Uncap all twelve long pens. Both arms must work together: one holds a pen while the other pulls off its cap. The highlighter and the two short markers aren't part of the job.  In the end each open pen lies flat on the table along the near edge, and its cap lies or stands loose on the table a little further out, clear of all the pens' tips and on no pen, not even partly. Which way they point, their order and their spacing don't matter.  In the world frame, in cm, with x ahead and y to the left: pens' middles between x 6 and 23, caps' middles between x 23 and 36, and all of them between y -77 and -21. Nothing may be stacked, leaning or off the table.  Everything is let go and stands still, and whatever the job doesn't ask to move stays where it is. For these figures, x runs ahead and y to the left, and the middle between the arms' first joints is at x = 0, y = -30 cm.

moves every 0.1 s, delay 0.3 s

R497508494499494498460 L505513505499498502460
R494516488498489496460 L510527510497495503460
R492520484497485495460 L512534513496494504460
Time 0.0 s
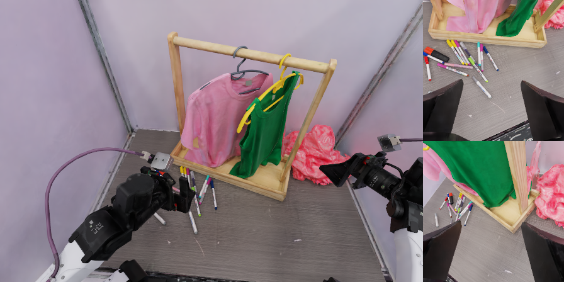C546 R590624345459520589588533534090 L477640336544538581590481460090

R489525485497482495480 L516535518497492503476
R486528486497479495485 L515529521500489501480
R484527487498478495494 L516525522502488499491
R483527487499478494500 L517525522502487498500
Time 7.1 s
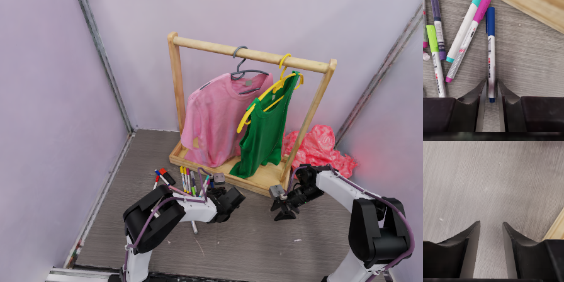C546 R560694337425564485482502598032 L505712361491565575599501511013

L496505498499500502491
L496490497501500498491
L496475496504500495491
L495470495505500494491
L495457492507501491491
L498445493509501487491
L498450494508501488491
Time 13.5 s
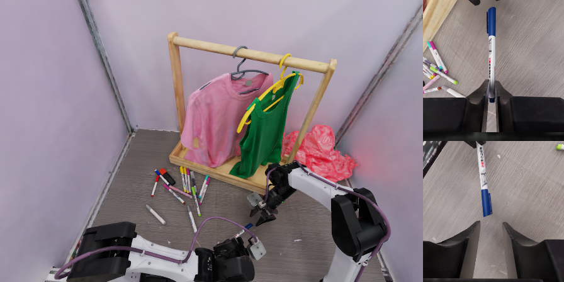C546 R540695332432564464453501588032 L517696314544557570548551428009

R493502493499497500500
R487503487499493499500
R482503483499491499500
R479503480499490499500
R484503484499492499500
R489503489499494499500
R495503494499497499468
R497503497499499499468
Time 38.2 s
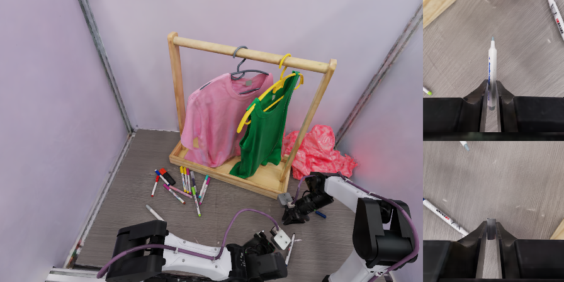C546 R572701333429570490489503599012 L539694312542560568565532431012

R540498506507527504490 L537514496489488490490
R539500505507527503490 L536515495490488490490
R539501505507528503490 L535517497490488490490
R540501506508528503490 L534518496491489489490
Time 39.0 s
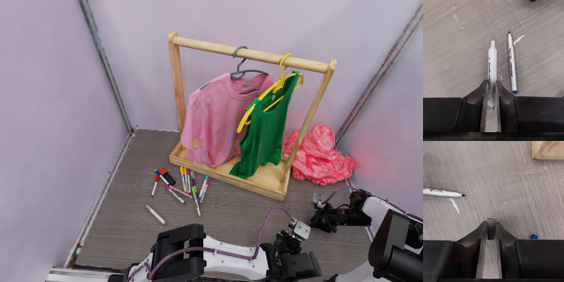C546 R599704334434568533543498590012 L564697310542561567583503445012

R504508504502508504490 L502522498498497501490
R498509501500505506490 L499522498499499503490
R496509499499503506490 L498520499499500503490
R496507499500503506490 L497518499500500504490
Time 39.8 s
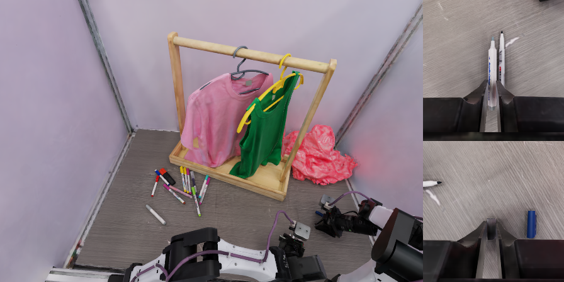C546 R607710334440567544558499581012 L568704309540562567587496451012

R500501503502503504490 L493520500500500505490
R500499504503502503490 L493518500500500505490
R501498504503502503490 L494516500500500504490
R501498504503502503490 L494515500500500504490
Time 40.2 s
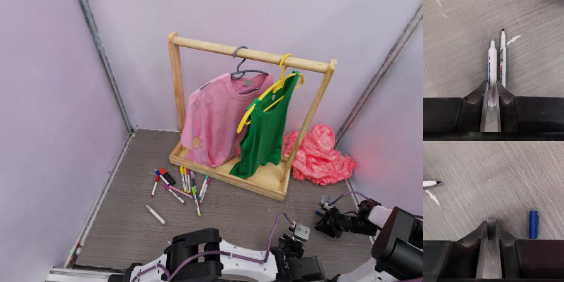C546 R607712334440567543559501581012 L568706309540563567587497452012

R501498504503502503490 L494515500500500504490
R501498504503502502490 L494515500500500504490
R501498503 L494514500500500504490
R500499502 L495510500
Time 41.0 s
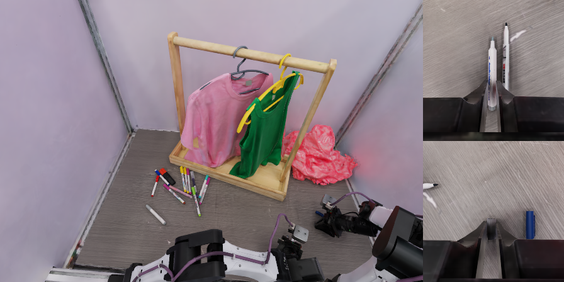C546 R607711335439564546560500580012 L567710309538564567588499452012

R498500498
R499500498
R499501498
R499500498
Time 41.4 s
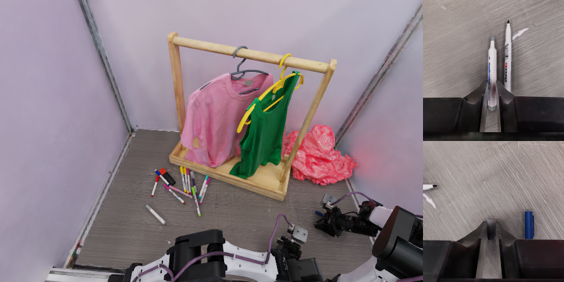C546 R607711335439564546561500579012 L567711309537565567588500452012

hold
hold
hold
R500500499500500500514 L500499500500500500514
R500500499500500500511 L500499500500500500508
R499500499500500500510 L500499500500500500507
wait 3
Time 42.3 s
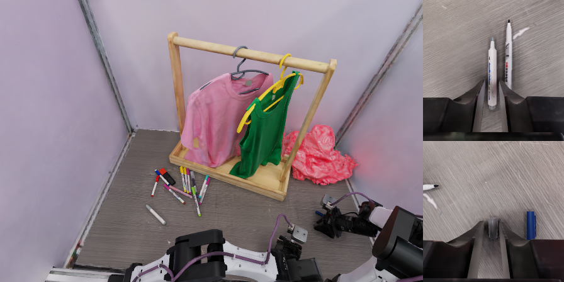C546 R607711335439564546561501579023 L566711309537565567588500452021

hold
R503490504504500496500 L503485500500500496500
R505480507507500494500 L505472500500500493500
R508467510512500490500 L508452500500500489500
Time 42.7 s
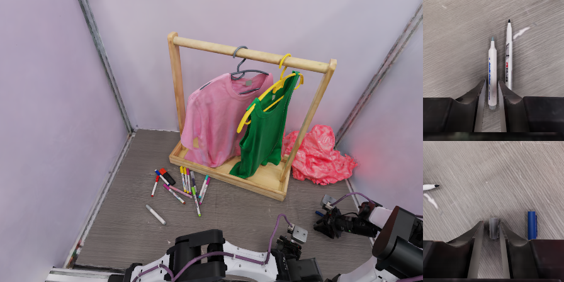C546 R607712335438564546561501579023 L566711309537565567588500452020

R510458512515500487500 L510432500500500484500
R508464510513500489510 L499435511501498486508
R505473507510500492510 L486448521500495490508
R503486504505500495507 L479470524500494496506
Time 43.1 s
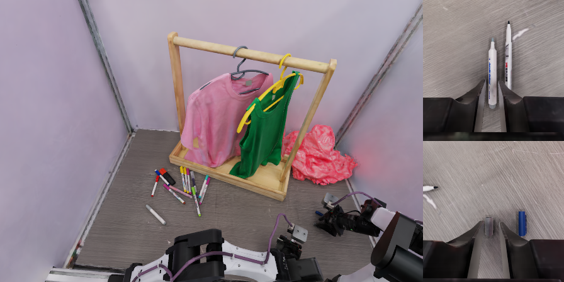C546 R608705337443564551561491579023 L567708309538564567588499452020

R502494502 L473487531500492499500
R502498502 L469494537500490500500
R502499502 L465492539500489500500
R502499502 L477485529501492497500
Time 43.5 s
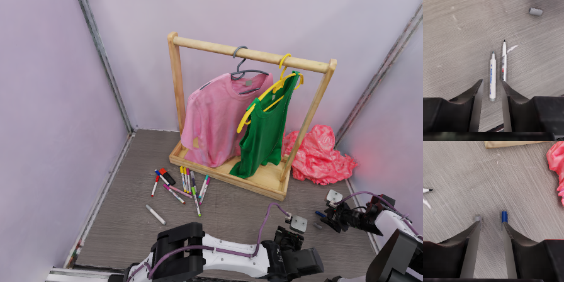C546 R609697338448563558559477577032 L564694312542560568588491454027

R502499502 L478481528501492495500
R502499502 L475483528501491495500
R502499502 L469486533501489496500
R502499502 L479486528501491495500
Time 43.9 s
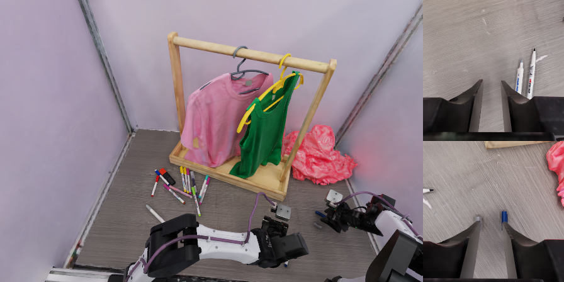C546 R609697338448563558559477577032 L554697322533563571592495462027

R502499502 L477486529502491495500
R502499502 L474487528502491495500
R502499502 L467489531502489496500
R502499502 L478487525502491495500
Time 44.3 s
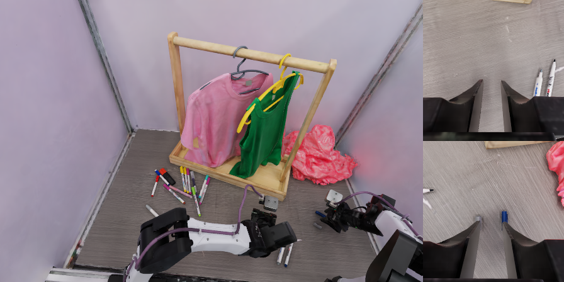C546 R609697338448563558559477577032 L546696329526563573595495470027

R502499502 L477486527503490494500
R502499501 L474489525503490494500
R503499501 L465492527502489495500
R502500501 L461491528502487495500
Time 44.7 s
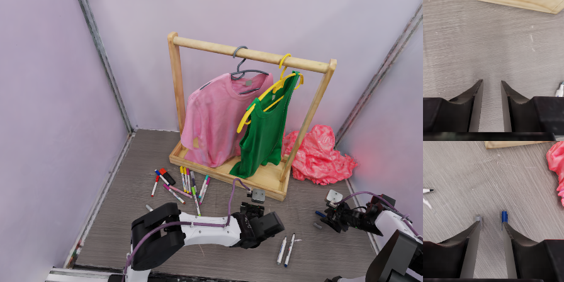C546 R609697338448563558559478577032 L537697336519564575597497478027

R502500501 L460490530503486495500
L461492527503487495500
L475492519503491495500
L474493518503491495500
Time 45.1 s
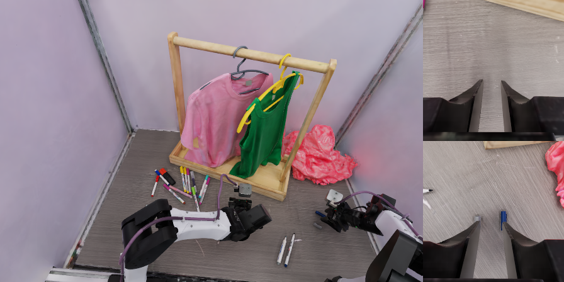C546 R610696339448563558559477577032 L525698342511564576599498488027

L471494518504490495500
L462496520504488496500
L471493518504490496500
L472494516504489495500
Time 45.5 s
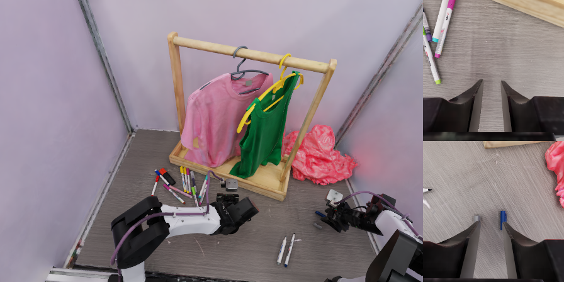C546 R610696339449563558559477577032 L515700347504564576600498497027

L472495514504489495500
L466499513503489496500
L469497513503489496500
L475497513504490496500
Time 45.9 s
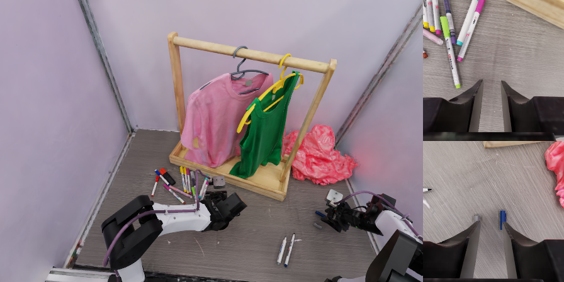C546 R610696339449563558559477577032 L504701350496564577600498507027

L482497511505492495500
L485498510505493496500
L486497510505494496500
L490495511505494496500
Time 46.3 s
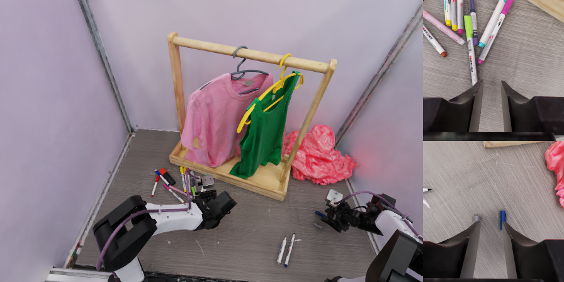C546 R610696339449563558559477577032 L495703352489565575599498516027

L491494510505495495500
L491494510505495496500
L491495509504495496500
L492495509504495496500
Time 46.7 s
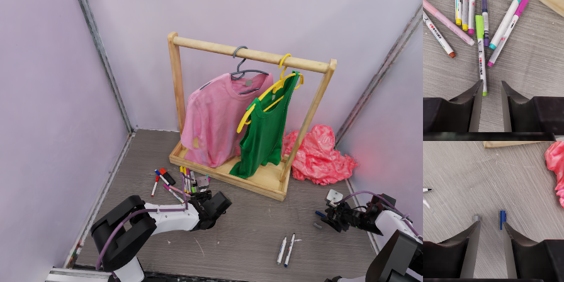C546 R610696339449563558559477577032 L490706353486564575598498520027

L494494508504496496500
L496493507504497497500
L498492507504497497500
L499491507504497497500
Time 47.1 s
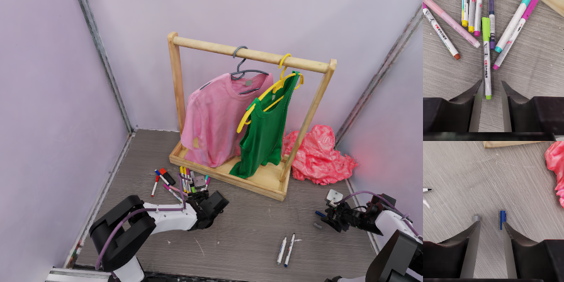C546 R610696339449563558559477577032 L488706354484564575597497523027

L499491507504497497500
L499491507504498497500
L500492507504498497500
L500494505503499498500
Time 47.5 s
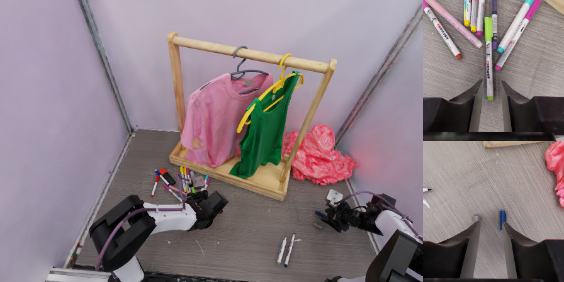C546 R610696339449563558559477577032 L487707354484564575597497524027

L500498502
hold
L499502499
L499502499
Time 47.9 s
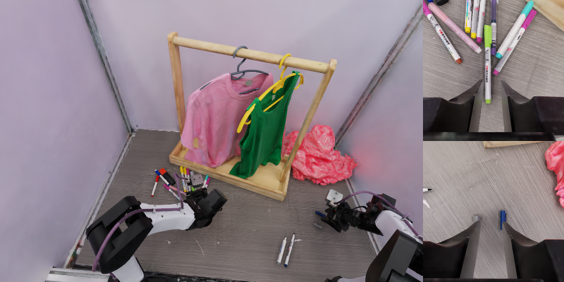C546 R610696339449563558559477577032 L487704355484562577596493525027

L499502499
hold
hold
hold
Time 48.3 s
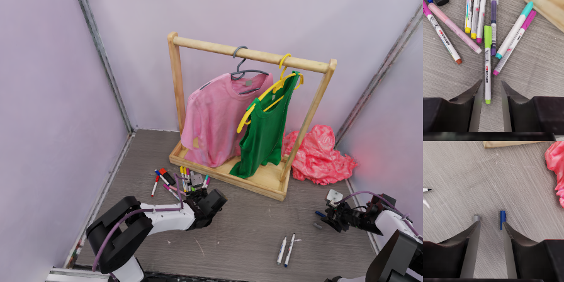C546 R610696339449563558559477577032 L487704355484562577596493525027

hold
L497509499498499502500
L493517499496499505500
L492523498494499506500
L491528496493499508500
L494524495494500507500
L498518494495501505500
L499512496497501503500
L500509496497501502500
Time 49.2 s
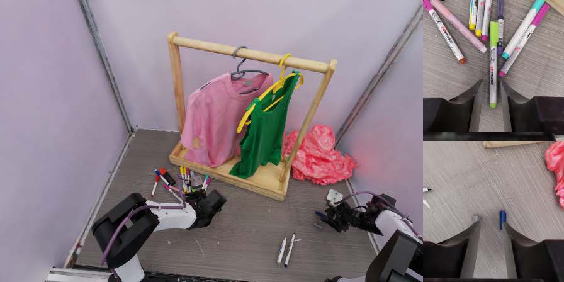C546 R610696339449563558559477577032 L485709355480564575596498527027

L500508496498501502500
L500508496498501502500
L500508496498501502500
L500508497498501502500
L500507497498500502472
L500505498498500502472
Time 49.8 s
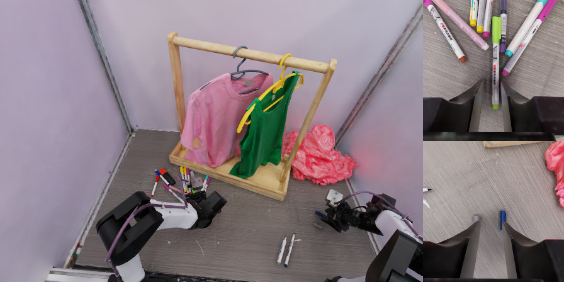C546 R610696339449563558559477577032 L484711355479564574596500527027

L499505497498500502483
L498505497497501502491
L498505496497501502491
L498505496497501502491
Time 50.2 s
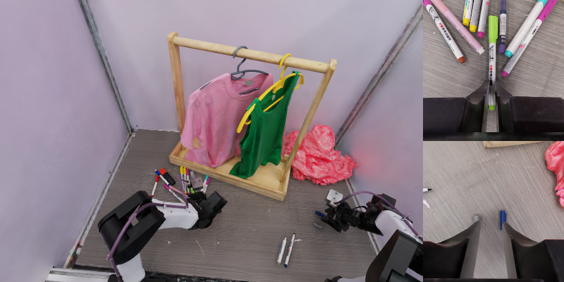C546 R610696339449563558559477577032 L485712355479564574596500527009

L501491499500501498491
L505478502503501495491
L507464504507501491491
L510449507510501487491
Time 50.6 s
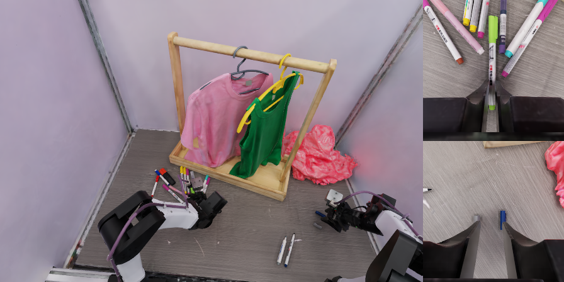C546 R610696339449563558559477577032 L485712355479564574596500527009

L512452508510501486491
L517459500506508493491
L522470491501515501491
R486498505499493501500 L528477483499521506491
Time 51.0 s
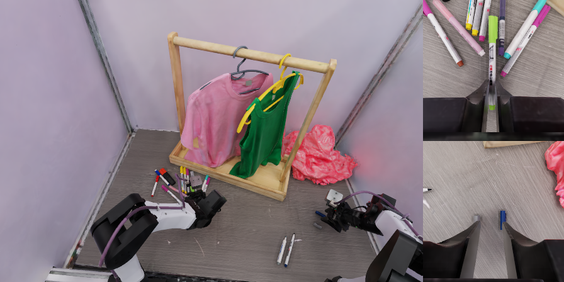C546 R610696339449563558559477577032 L485706356481562576596496527009

R471497511498486502500 L535475481499525507491
R459497513496480503500 L537472483501525505491
R451499511495478503500 L538471485502525505491
R463500503495484503500 L530473491503519502491
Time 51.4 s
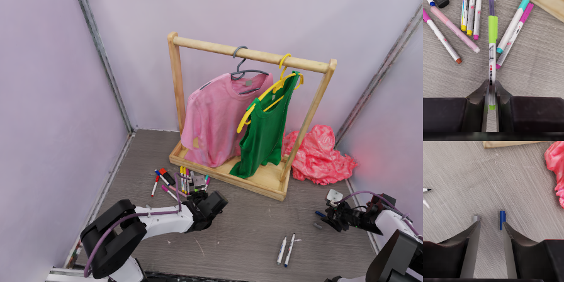C546 R609696340448563557558477578032 L488702352487562577599501516009

R462501499495484503500 L530474490503519502491
R460500498495483503500 L530475488503520502491
R465500499495485502500 L529475490503517500491
R460501497495483502500 L532475488504519500491
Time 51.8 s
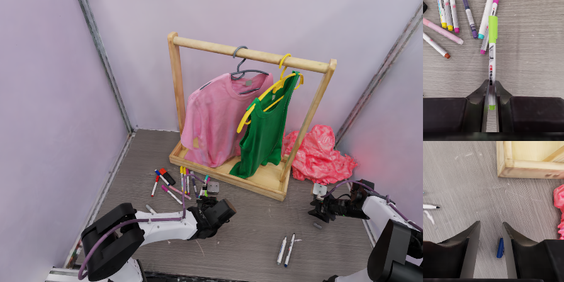C546 R597695345437564544541479589032 L495701345497564577599512494009

R460501495494483502500 L532474487504520501491
R466501494495486502500 L530475490504517499491
R462501492494484502500 L531475487504519499491
R461501489494483501500 L532475486505519499491
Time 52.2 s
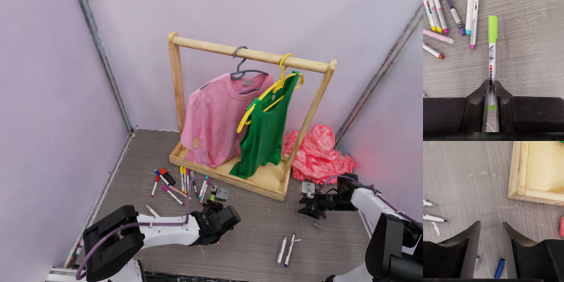C546 R586695346430564531526483595032 L499701340503564577595521478009

R466500491494485501500 L530475488505517498491
R461501487494483501500 L532476485505519498491
R462501484493483501500 L531477484506519498491
R468501485494485500500 L529477486506517497491
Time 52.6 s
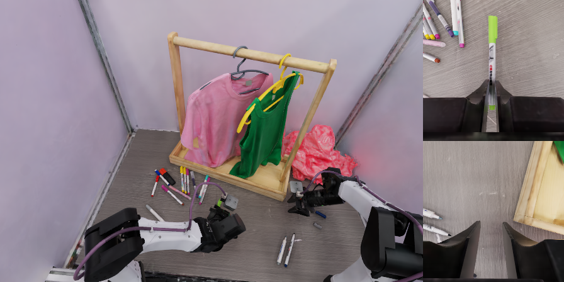C546 R575696347425564516509486599032 L503701335511565576588530462009

R464501482493483500500 L530478483506518497491
R463501479493483499500 L528480482506519498491
R469501481494485499500 L525481485506517497491
R468502477493484499500 L524482482507517498491
